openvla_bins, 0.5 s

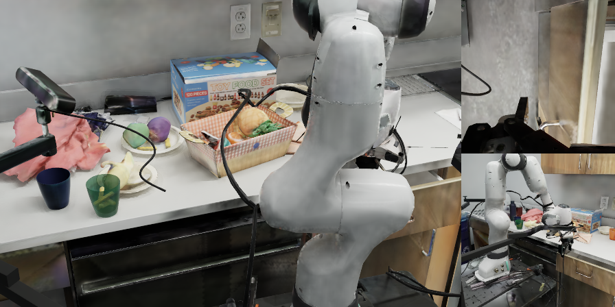R 311 112 1507, -6 78 63, -33 -61 72, 88. Camera 1016, 0 -87 -49

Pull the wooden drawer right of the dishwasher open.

128 129 129 129 127 128 254
